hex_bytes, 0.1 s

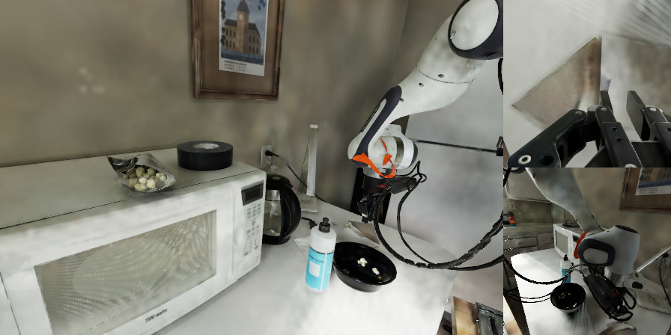R 445 417 769, 0 100 -1, -84 0 -54, 23. Camera 502, 1 30 96, 100 -4 0

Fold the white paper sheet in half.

800804894800800800BC4
